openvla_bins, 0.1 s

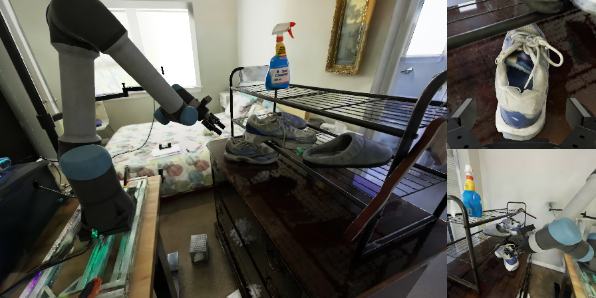R -7 -91 876, 77 62 13, -17 40 -90, 85. Camera 439, -6 -90 -43

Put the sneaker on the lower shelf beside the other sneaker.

129 128 126 128 129 128 255
